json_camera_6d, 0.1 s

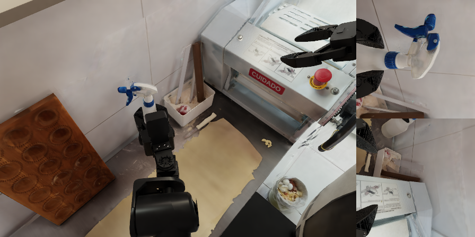R 289 -186 614, -65 -10 75, 61 -66 44, 92. L -90 -31 697, -26 -64 72, 96 -22 16, 39. Camera 804, 1 -54 -84
{"right": {"position": [0.289, -0.186, 0.614], "rotation": [-0.459, -0.741, -0.490, 0.606, -0.665, 0.437], "gripper": 0.092}, "left": {"position": [-0.090, -0.031, 0.697], "rotation": [-0.058, -0.734, -0.677, 0.963, -0.219, 0.155], "gripper": 0.039}}

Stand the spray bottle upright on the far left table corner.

{"right": {"position": [0.289, -0.186, 0.614], "rotation": [-0.459, -0.741, -0.490, 0.606, -0.665, 0.437], "gripper": 0.092}, "left": {"position": [-0.090, -0.021, 0.690], "rotation": [-0.065, -0.731, -0.679, 0.956, -0.240, 0.167], "gripper": 0.000}}
